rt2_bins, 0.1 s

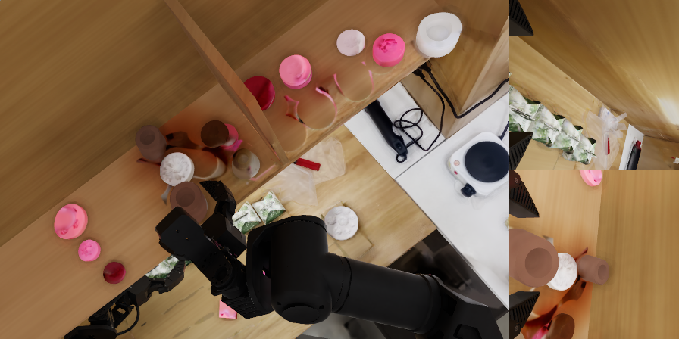R 433 160 505, 47 66 -58, 81 -59 -2, 89. L 375 333 129, 78 -24 -57, -29 -96 0, 108. Camera 319 -164 1309, 22 24 -94, 16 -96 -21

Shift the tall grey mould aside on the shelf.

0 129 129 125 128 128 128 44 128 128 128 128 128 128 0
